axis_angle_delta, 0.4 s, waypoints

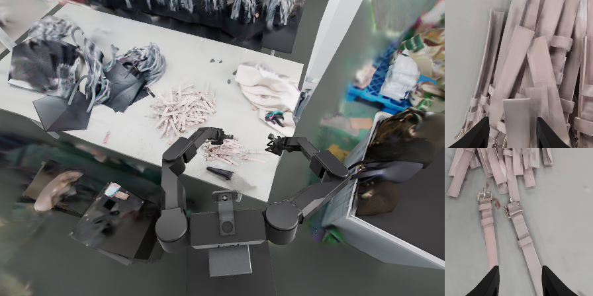R 494 -282 123, 30 64 -71, 90 -43 0, 32. L 604 -12 75, 30 -34 -89, -92 17 -37, 36. Camera -139 9 1354, 47 -1 -88, -7 -100 -2

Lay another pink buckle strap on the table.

right position: 0.0 0.0 0.0; rotation: 0.21 0.71 -0.67 0.1; gripper: 3.2
left position: 0.1 -0.1 -0.2; rotation: 0.69 0.70 0.17 0.8; gripper: 3.6
